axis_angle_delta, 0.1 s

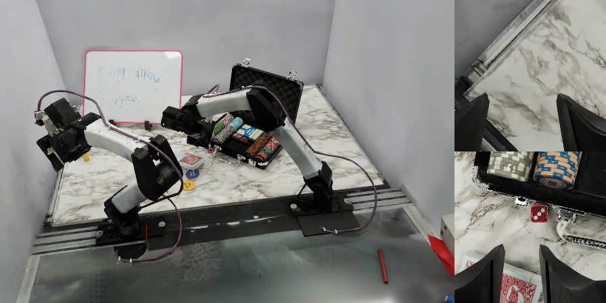R 319 42 63, 66 -32 -68, -48 -88 -5, 31. L 167 478 169, 52 54 -66, 72 -70 -1, 61. Camera -797 143 928, 77 -13 -63, -17 -99 0

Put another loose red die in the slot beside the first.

right position: -0.3 -1.5 -0.1; rotation: -0.86 -0.04 -0.50 5.9; gripper: 3.2
left position: 0.0 0.0 0.0; rotation: -0.45 0.30 -0.84 0.1; gripper: 6.2
